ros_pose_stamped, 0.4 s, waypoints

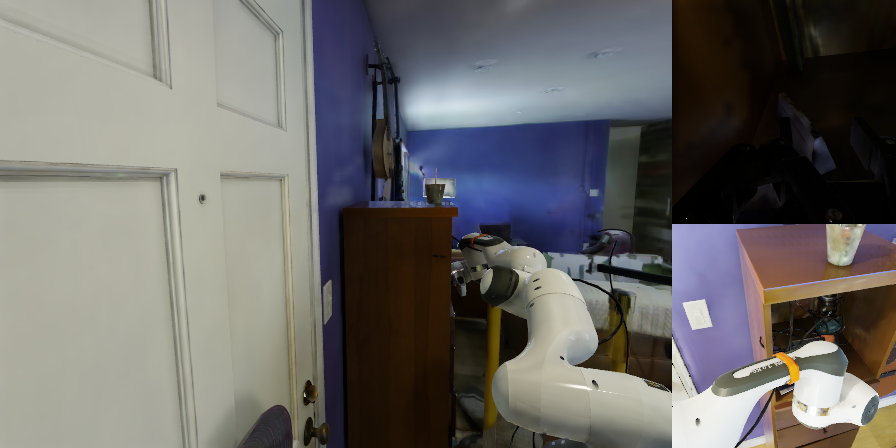R 632 466 -329, -46 84 -29, 89 41 -21, 48. Camera -625 97 100, 87 48 -13, 48 -88 -3
pose: {position: {x: 0.6324, y: 0.4663, z: -0.3287}, orientation: {x: -0.484, y: -0.642, z: -0.246, w: 0.541}}
gripper: {position: 0.0475}

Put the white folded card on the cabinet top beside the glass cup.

pose: {position: {x: 0.6215, y: 0.4756, z: -0.3604}, orientation: {x: -0.427, y: -0.703, z: -0.258, w: 0.507}}
gripper: {position: 0.0483}
